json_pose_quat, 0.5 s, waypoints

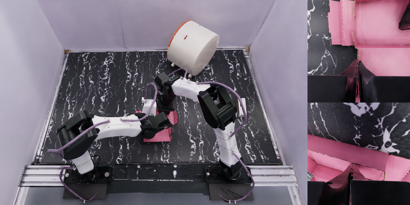R 290 -12 15, -3 29 -96, 2 -96 -29, 0. L 217 62 51, 67 11 -74, 1 -99 -13, 2. Camera -194 11 966, 51 1 -86, 0 -100 -1
{"right": {"position": [0.290, -0.012, 0.015], "rotation": [0.146, -0.989, -0.012, 0.012], "gripper": 0.000}, "left": {"position": [0.217, 0.062, 0.051], "rotation": [0.063, -0.932, 0.017, -0.356], "gripper": 0.002}}

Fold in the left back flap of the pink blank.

{"right": {"position": [0.290, -0.014, 0.013], "rotation": [0.136, -0.991, -0.014, 0.011]}, "left": {"position": [0.223, 0.061, 0.056], "rotation": [0.052, -0.931, 0.013, -0.362], "gripper": 0.000}}
